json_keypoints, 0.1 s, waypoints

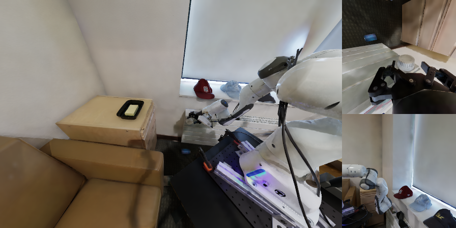R 523 -161 -148, 52 31 -79, 52 62 58, 85. Camera 72 400 480, 63 -45 -63, -54 -84 5
{"arm": {"points": [460.1, -198.2, -52.7, 495.6, -193.9, -178.6, 550.6, -129.0, -117.3]}}

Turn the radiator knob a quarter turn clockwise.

{"arm": {"points": [433.3, -186.5, 33.8, 459.1, -193.5, -94.5, 517.8, -122.5, -43.4]}}
